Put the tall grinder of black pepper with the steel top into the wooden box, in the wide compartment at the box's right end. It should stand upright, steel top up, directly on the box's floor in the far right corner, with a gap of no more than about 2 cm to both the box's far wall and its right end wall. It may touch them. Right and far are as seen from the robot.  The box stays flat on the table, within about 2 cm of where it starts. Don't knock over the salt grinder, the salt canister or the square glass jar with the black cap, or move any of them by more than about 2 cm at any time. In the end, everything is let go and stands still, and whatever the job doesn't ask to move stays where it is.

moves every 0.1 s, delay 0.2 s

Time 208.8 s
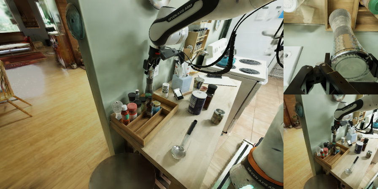C534 R512576428481597517433500425065e594486322

hold
hold
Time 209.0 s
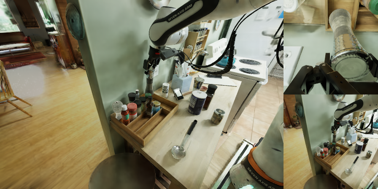C534 R512576428481597517433500425065e594486322

hold
hold
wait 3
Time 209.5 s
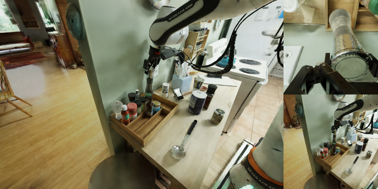C534 R513576427481597517433500425065e594486322

hold
hold
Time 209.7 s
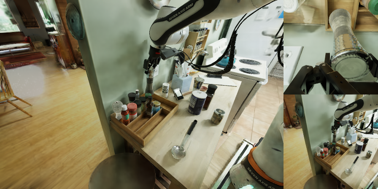C534 R513576427481597517433500425065e595486322

R499508497
R499515494
R499523495
R499526497
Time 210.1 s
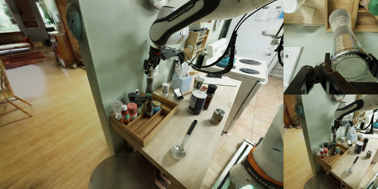C534 R513577427481597517433500425065e595486322

R499526499
R498523502
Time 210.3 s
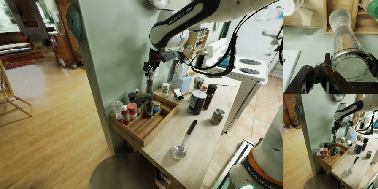C534 R513580426481597517433500425065e594486322

R497520504
R496517505
